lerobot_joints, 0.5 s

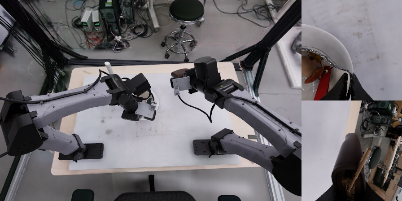R joints 27 63 41 -21 6 -85, 300 -182 159, 70 22 -68, 64 21 74, 18. L joints -57 91 65 -56 13 48, 135 36 100, -11 -23 -97, -96 28 5, 7. Camera -70 -19 737, 40 0 -92, -3 -100 -1
{"right_j1.pos": 26.7, "right_j2.pos": 62.8, "right_j3.pos": 40.8, "right_j4.pos": -20.8, "right_j5.pos": 6.1, "right_j6.pos": -84.8, "right_grip.pos": 19, "left_j1.pos": -56.8, "left_j2.pos": 90.8, "left_j3.pos": 65.4, "left_j4.pos": -56.5, "left_j5.pos": 12.8, "left_j6.pos": 47.6, "left_grip.pos": 8}

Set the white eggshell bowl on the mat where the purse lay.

{"right_j1.pos": 26.7, "right_j2.pos": 62.8, "right_j3.pos": 40.8, "right_j4.pos": -20.8, "right_j5.pos": 6.1, "right_j6.pos": -84.8, "right_grip.pos": 12, "left_j1.pos": -72.0, "left_j2.pos": 89.4, "left_j3.pos": 69.9, "left_j4.pos": -56.4, "left_j5.pos": 8.6, "left_j6.pos": 26.1, "left_grip.pos": 0}
